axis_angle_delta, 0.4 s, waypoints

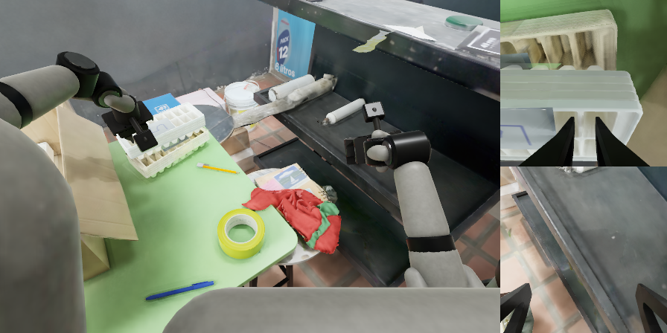R 578 -257 101, 75 -14 -65, 0 -98 21, 89. L 593 382 126, 23 20 -95, -65 76 0, 18. Base. Camera 65 59 561, 69 1 -72, 0 -100 -1

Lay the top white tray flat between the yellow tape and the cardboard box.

right position: 0.0 0.0 0.0; rotation: -0.99 -0.09 -0.05 0.1
left position: 0.0 -0.4 -0.4; rotation: -0.27 0.35 -0.90 0.4; gripper: 0.0
base: 0.0 0.0 0.0
